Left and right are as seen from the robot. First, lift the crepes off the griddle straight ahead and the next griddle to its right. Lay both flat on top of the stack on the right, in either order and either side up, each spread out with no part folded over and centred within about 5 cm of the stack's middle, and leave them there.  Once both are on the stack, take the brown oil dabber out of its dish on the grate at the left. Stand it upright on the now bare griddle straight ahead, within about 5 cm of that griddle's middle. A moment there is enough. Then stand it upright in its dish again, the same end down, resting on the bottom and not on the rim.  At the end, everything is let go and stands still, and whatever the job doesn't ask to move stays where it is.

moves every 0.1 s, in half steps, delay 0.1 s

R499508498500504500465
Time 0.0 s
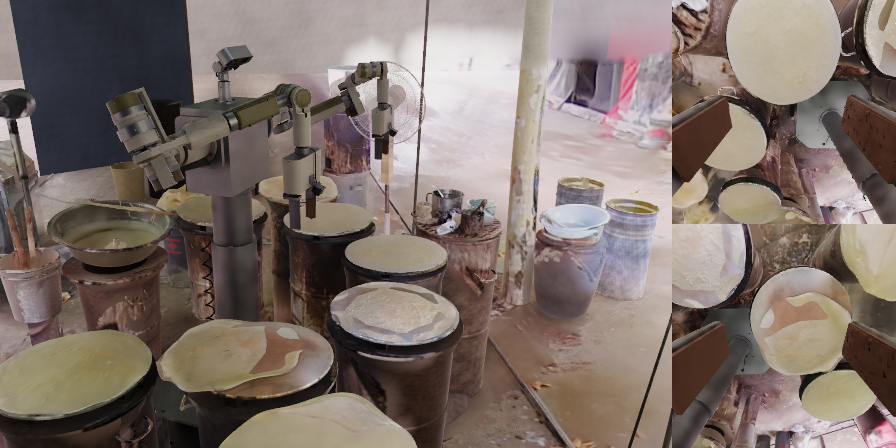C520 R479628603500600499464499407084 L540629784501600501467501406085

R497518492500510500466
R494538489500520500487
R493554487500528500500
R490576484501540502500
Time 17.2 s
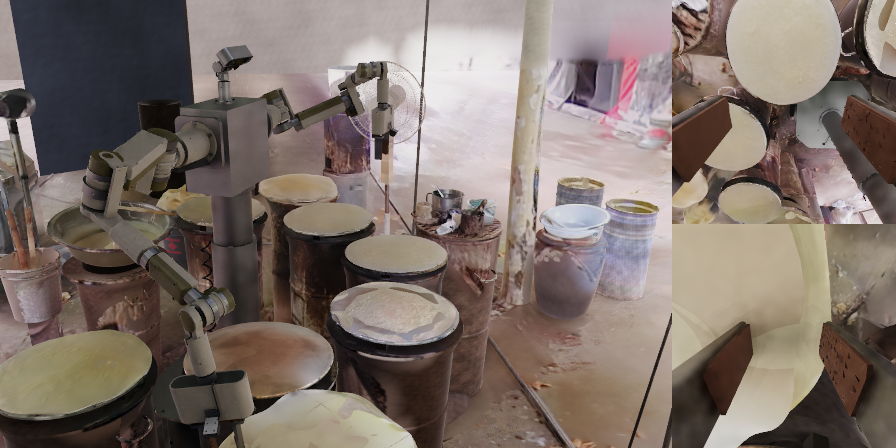C520 R446715495517599498402517507049 L540629784501600501467501406085

R497482499
R498466505
R496450506
R500440519
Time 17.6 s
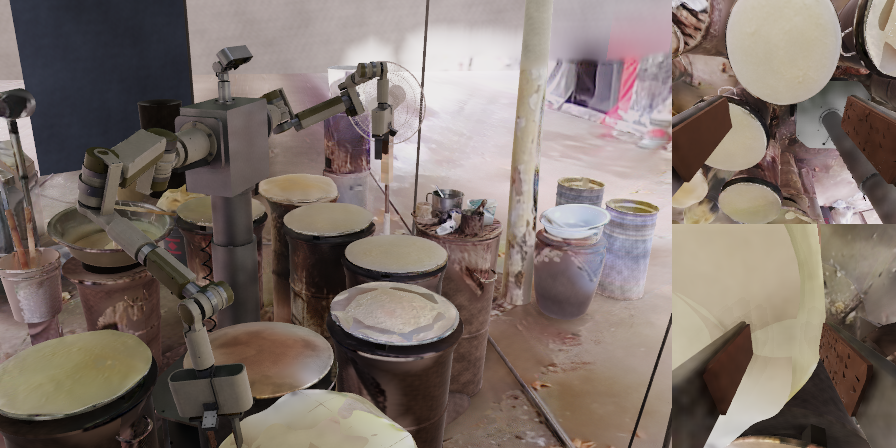C520 R445710496516599499402517506049 L540629784501600501467501406085

R506438534501500502500
R516444556499496504500
R524450574
R529466594499496504500
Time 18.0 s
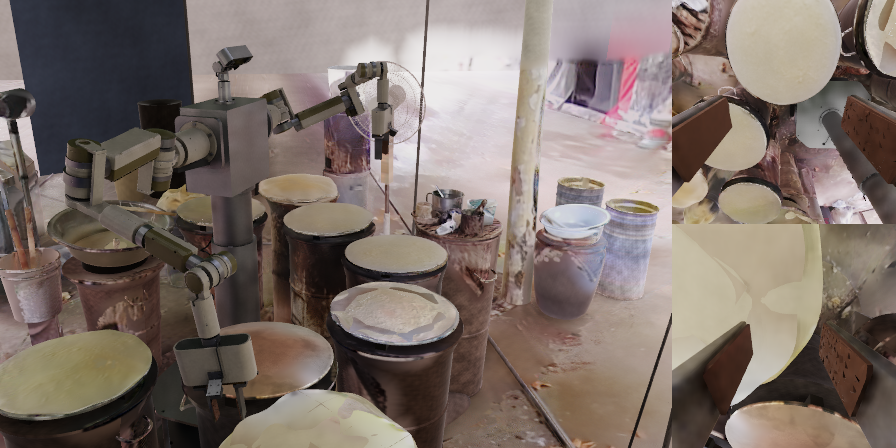C520 R447698506514599499401514506049 L540629784501600501467501406085

R534480607500494506500
R537486612500492506500
R540488613500494506500
R541488617501494508500
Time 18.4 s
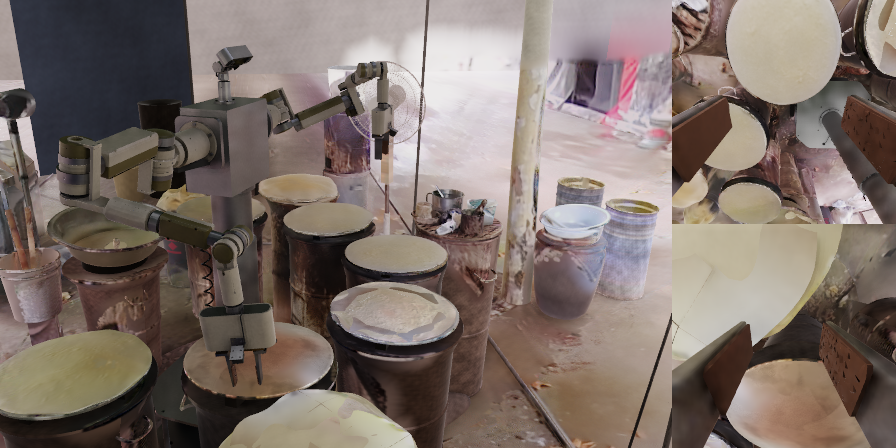C520 R454693529509600499400509503049 L540629784501600501467501406085

R541488617501492508500
R541488617500492506500
R541490617500494506500
R542494619499494504500
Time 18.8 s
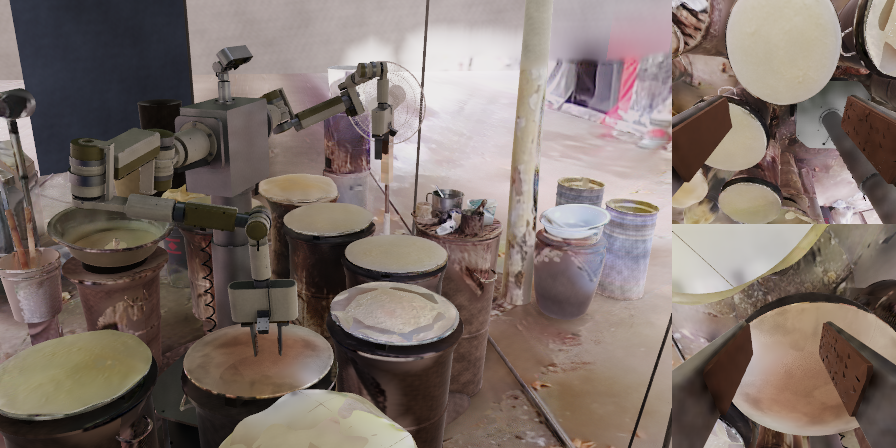C520 R462691554503600500400503499049 L540629784501600501467501406085

R542496619501492504500
R538504618501492504500
R539510616499494503500
R538516618501492502500
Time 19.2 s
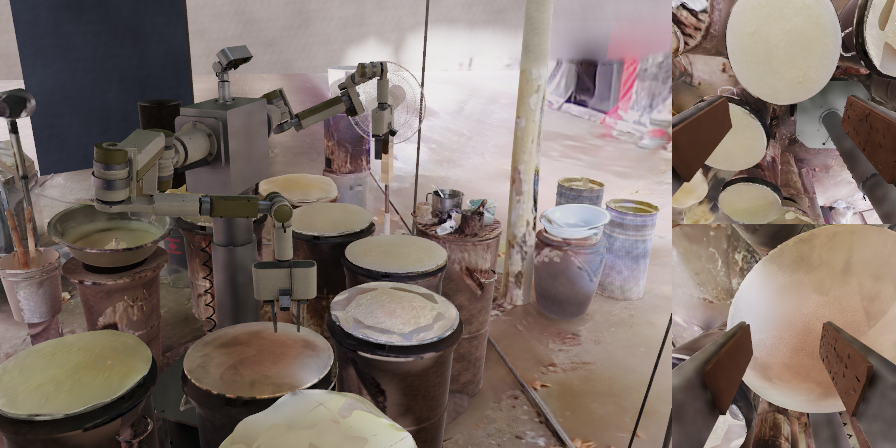C520 R471690579501600500400501495049 L540629784501600501467501406085

R536522619501492502500
R536524619501494502500
R536526619500492500500
R534526620500492500500
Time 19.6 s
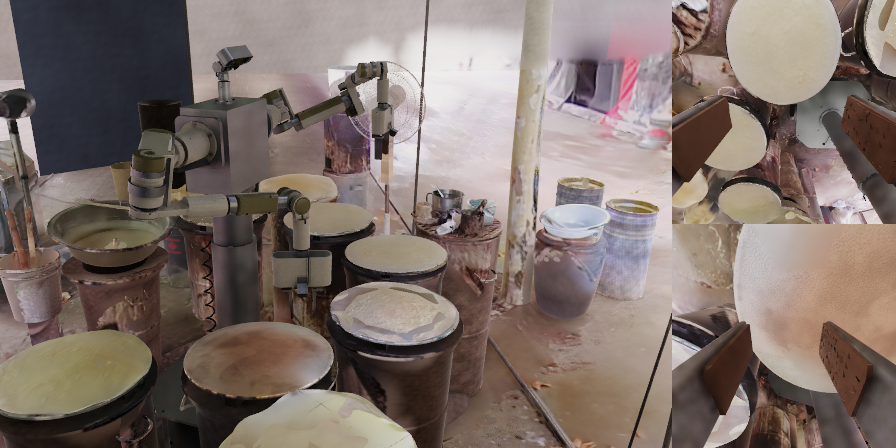C520 R479695604500600500400500491049 L540629784501600501467501406085

R534526621502492499500
R534526620502492499500
R534526620500494500500
R531524612500494500500
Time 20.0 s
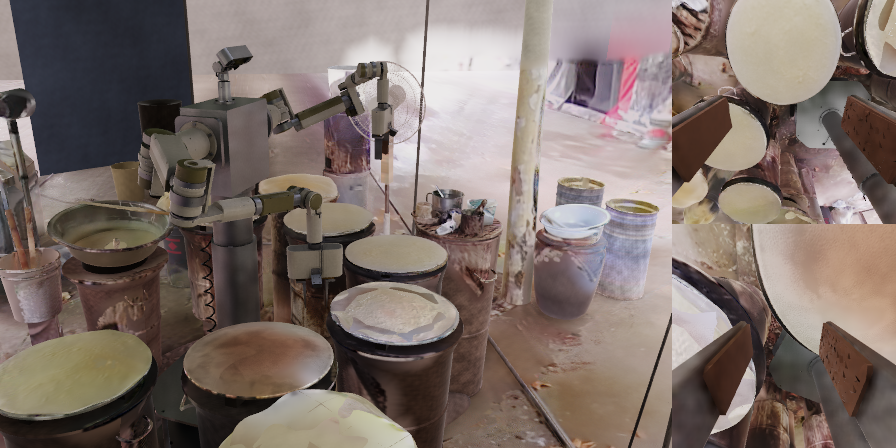C520 R486700629500600500401500487049 L540629784501600501467501406085

R528522604501494502500
R524518585
R518514568500496500500
R512508545
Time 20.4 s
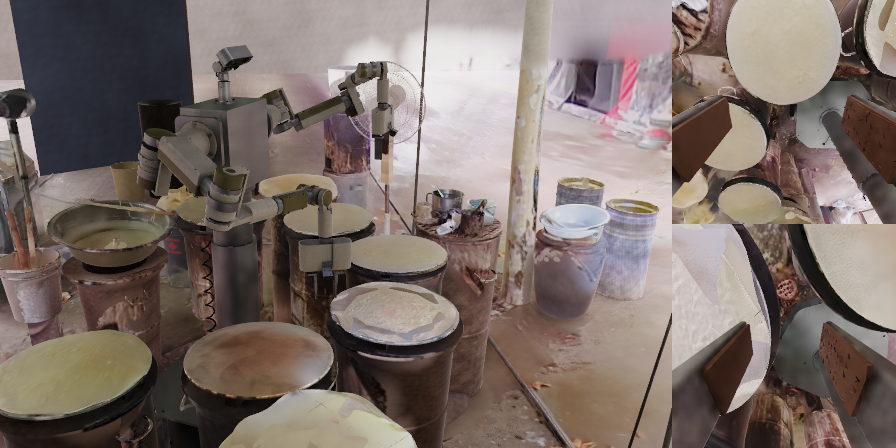C520 R492704649500600500401500483049 L540629784501600501467501406085

R507506525
R502502512
hold
hold
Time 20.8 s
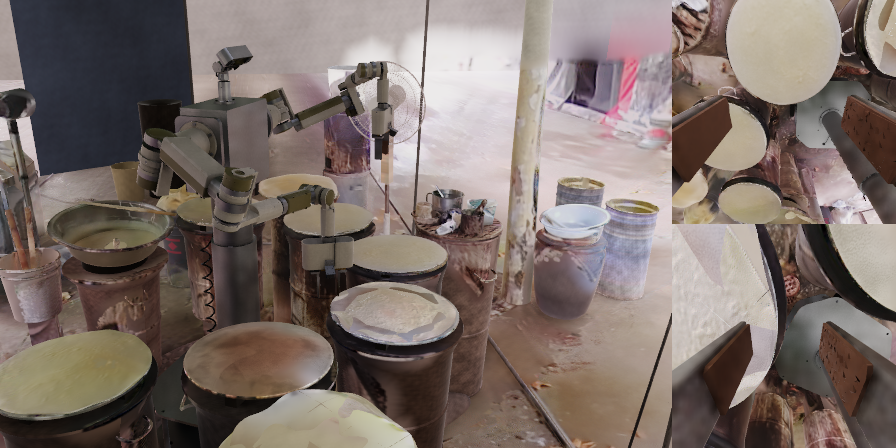C520 R494705654500600500402500483049 L540629784501600501467501406085

hold
R503506501
R503510503
R506522504
R508532506500502500500
R509542507
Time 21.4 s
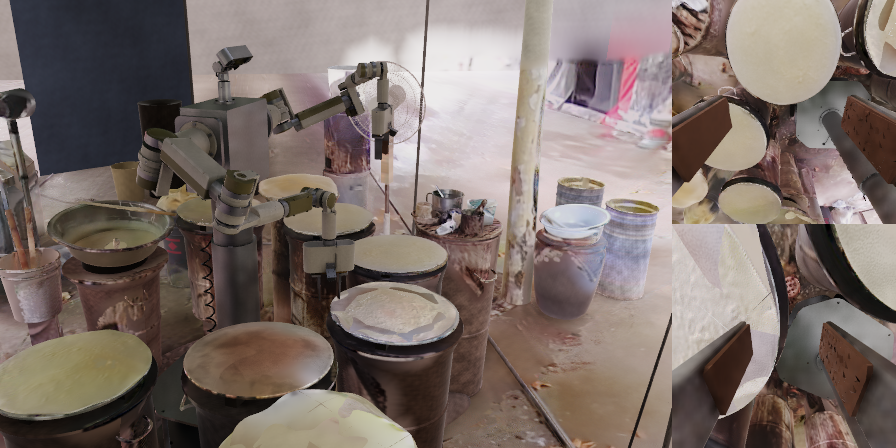C520 R495709654500600499401499483049 L540629784501600501467501406085

R511546507500502500500
R511542507500504500500
R509538507
R504526505
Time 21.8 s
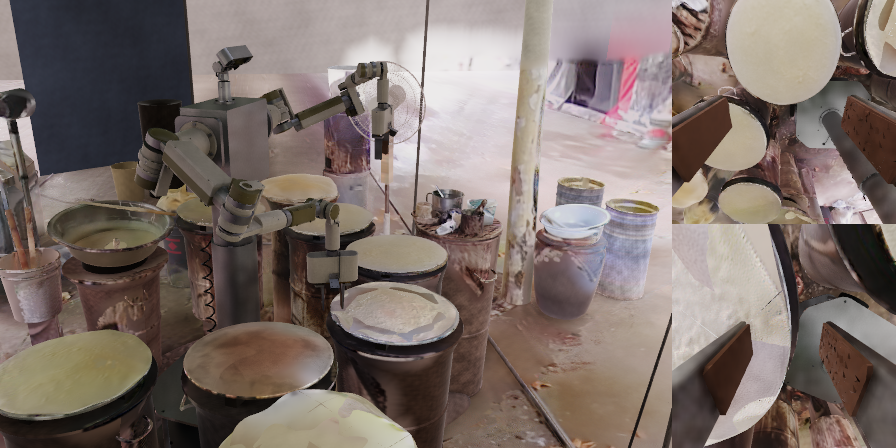C520 R497718655500600499401500486049 L540629784501600501467501406085

R501516504500502500500
R503506501
hold
hold
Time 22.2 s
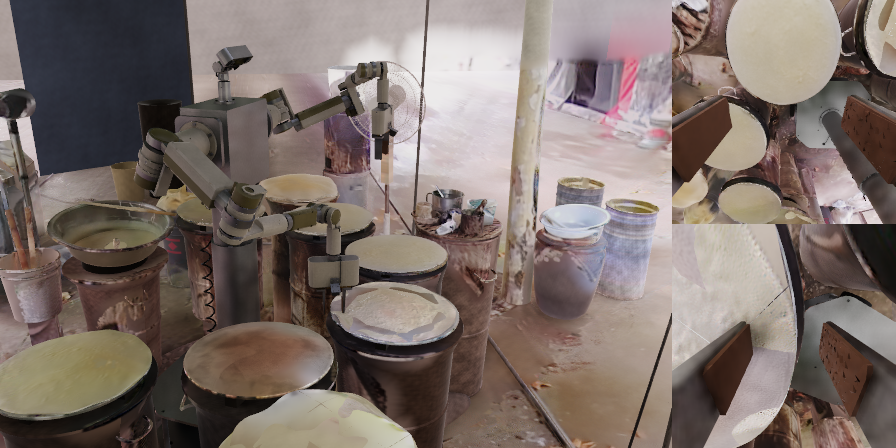C520 R498721656500600499401500487049 L540629784501600501467501406085

hold
R500502500
R500504500
R498506501
R500506500
R500504500
R500500500
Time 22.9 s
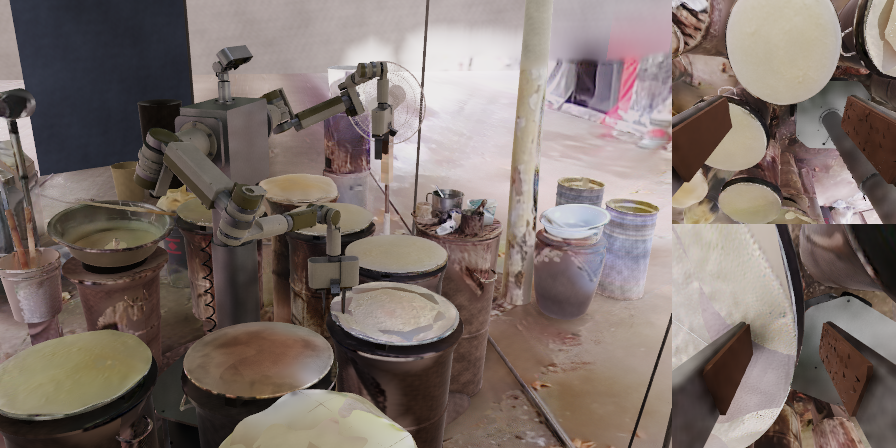C520 R498721656500600499401500487049 L540629784501600501467501406085

hold
R498500501
R497498499
R497496499
hold
R500500500500500500460
R500500500500500500460
R502500499500500500472
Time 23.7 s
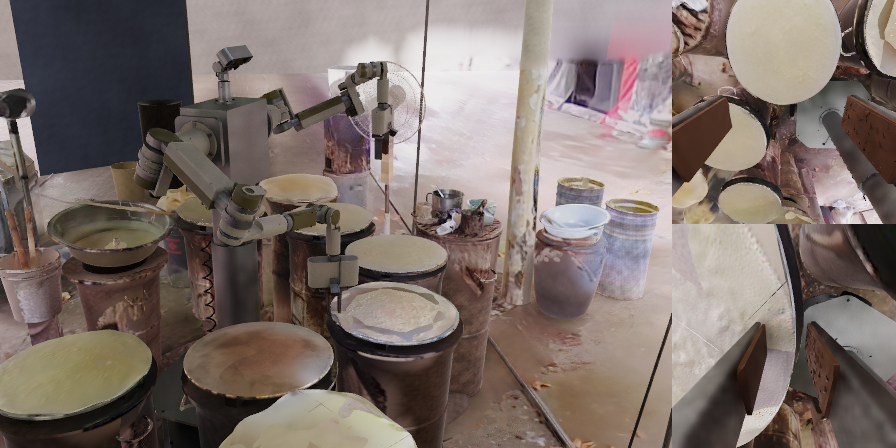C520 R498721656500600500401500486020 L540629784501600501467501406085

R500500500500500500487
R500500500500500500492
R500500500500500500492
R500500500500500500492
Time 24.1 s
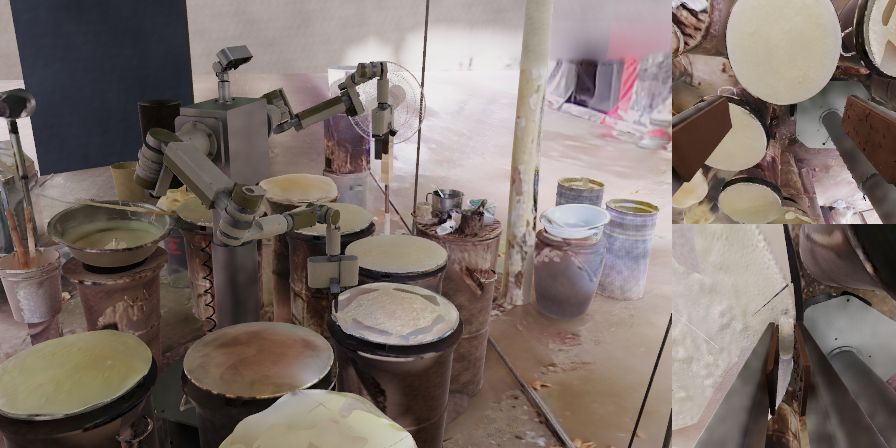C520 R497721656500600500401500486009 L540629784501600501467501406085

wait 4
R500494500
R502486499
R504468501
R504454501501500496492
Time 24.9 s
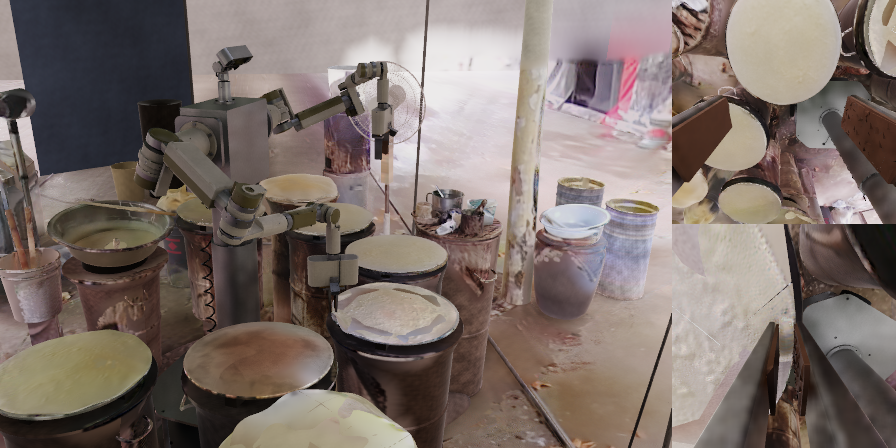C520 R497719657499600500401500486009 L540629784501600501467501406085

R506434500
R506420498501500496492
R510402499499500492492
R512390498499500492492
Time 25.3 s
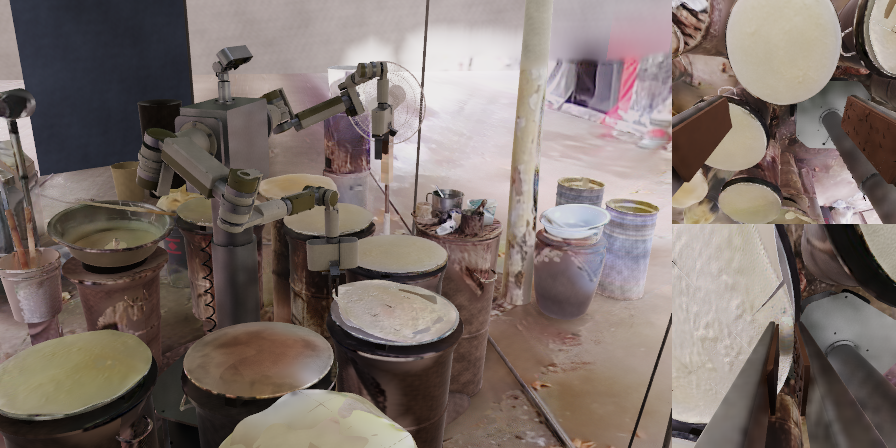C520 R498704657503600501401503487004 L540629784501600501467501406085

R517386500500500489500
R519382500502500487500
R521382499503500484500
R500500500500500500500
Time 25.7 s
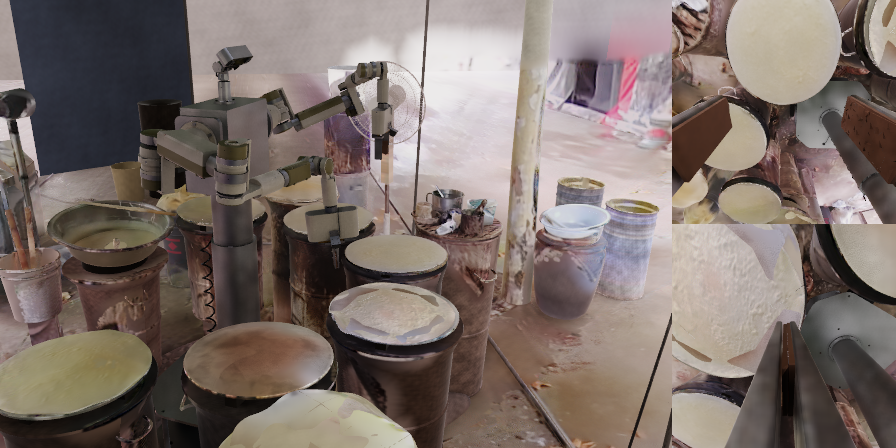C520 R501680657510599501401510487000 L540629784501600501467501406085

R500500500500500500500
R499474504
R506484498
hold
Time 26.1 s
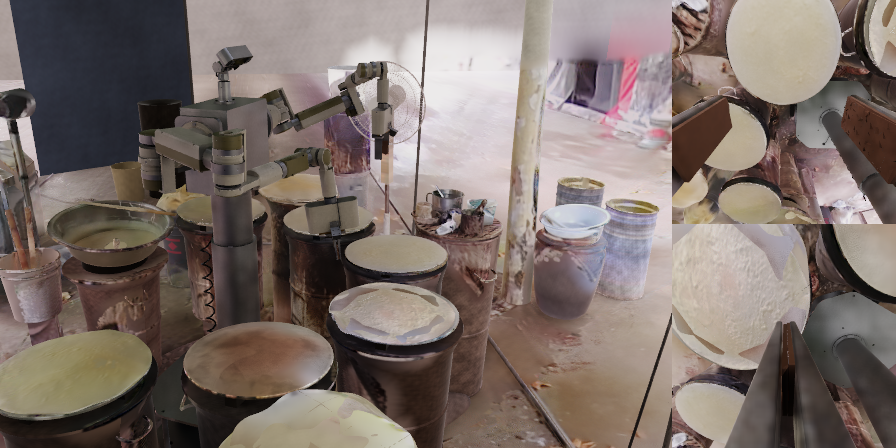C520 R502676657513599502402513487000 L540629784501600501467501406085

hold
R497508499500500500540
R496518499499500503540
R491542499500500506531
R489560498500500506510
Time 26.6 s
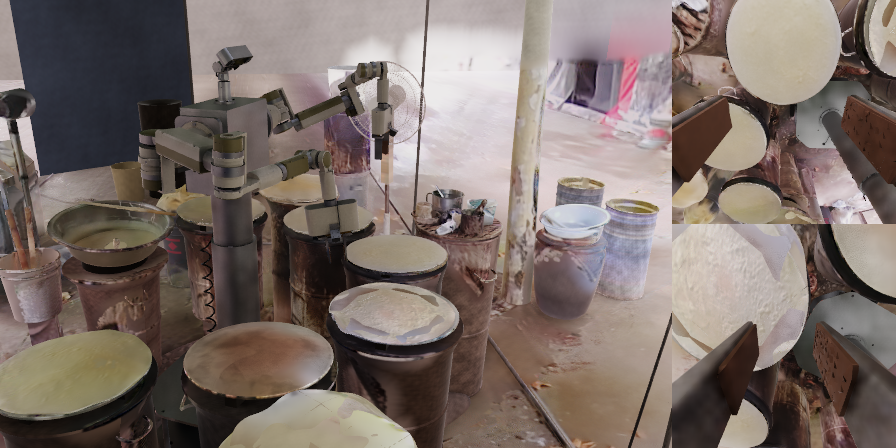C520 R501679657511599502401511487043 L540629784501600501467501406085

R482580496497500510500
R478594497498498511500
R478586499500498511500
R480574498500500511500
